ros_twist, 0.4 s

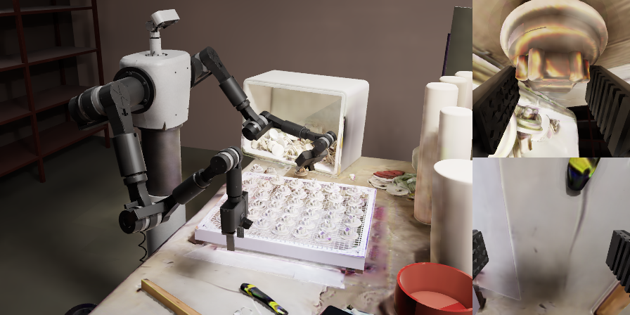R 487 -431 148, 3 -1 -100, 0 -100 1, 80. L 491 530 44, -53 41 -74, -61 -79 -1, 44. Camera 939 -1679 911, -32 88 -34, 94 34 0

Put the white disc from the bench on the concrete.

right_twist: {linear: {x: 0.000, y: 0.000, z: 0.000}, angular: {x: 0.00, y: 0.00, z: 0.00}}
right_gripper: {position: 0.080}
left_twist: {linear: {x: 0.007, y: -0.010, z: 0.003}, angular: {x: 0.00, y: 0.00, z: 0.08}}
left_gripper: {position: 0.000}
